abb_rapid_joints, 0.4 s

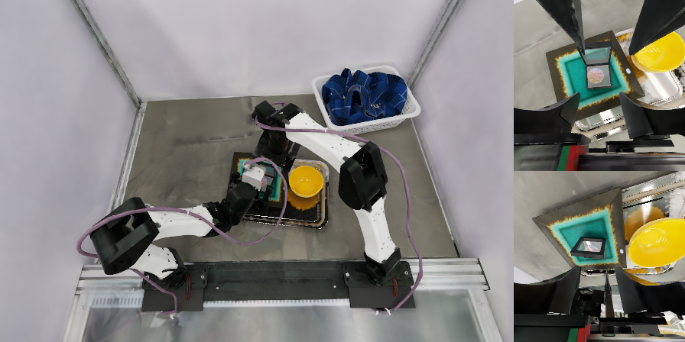R joints 41 123 112 -69 3 64, 324 0 115, 16 8 -98, -39 -91 -14, 74. L joints -55 82 29 21 -26 -14, 260 53 71, 80 -37 -48, -44 -90 -3, 84. Camera -167 7 938, 50 4 -86, -1 -100 -5
T_ROB_R: MoveAbsJ [41.1,122.6,112.1,-69.4,3.1,64.0], vmax, fine, tool0;
T_ROB_R: g_MoveTo 74.2;
T_ROB_L: MoveAbsJ [-55.4,82.1,28.5,21.4,-26.4,-13.5], vmax, fine, tool0;
T_ROB_L: g_MoveTo 83.7;

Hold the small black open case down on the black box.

T_ROB_R: MoveAbsJ [40.5,121.2,112.8,-69.6,0.1,62.9], vmax, fine, tool0;
T_ROB_R: g_MoveTo 73.9;
T_ROB_L: MoveAbsJ [-55.3,86.4,28.9,28.9,-29.1,-14.3], vmax, fine, tool0;
T_ROB_L: g_MoveTo 84.2;
